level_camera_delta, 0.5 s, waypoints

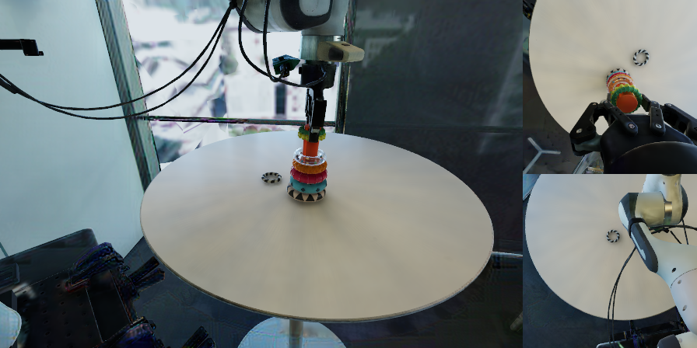R 118 225 643, -4 100 1, 3 -1 100, 67. Camera 394, -1 46 89, 100 2 0

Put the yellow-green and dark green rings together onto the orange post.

R498519500502500499475
